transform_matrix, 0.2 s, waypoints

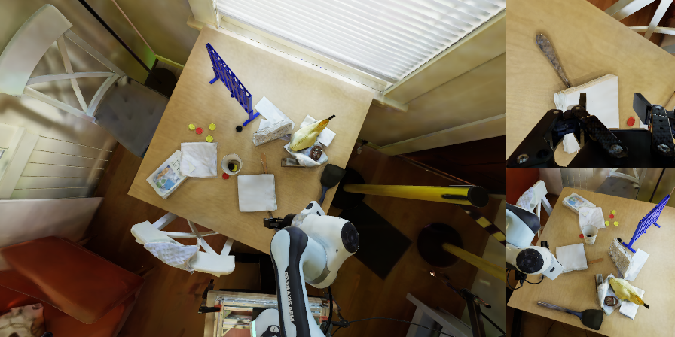R 473 39 169, -9 45 -89, -1 89 45, 61. Camera 618 122 962, 6 1 -100, 7 -100 0
matrix: -0.996 -0.012 -0.086 0.473 -0.049 0.892 0.449 0.039 0.071 0.451 -0.890 0.169; gripper: 0.061

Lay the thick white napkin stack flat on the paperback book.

matrix: -0.992 -0.094 -0.079 0.545 -0.123 0.828 0.547 0.013 0.014 0.553 -0.833 0.108; gripper: 0.057
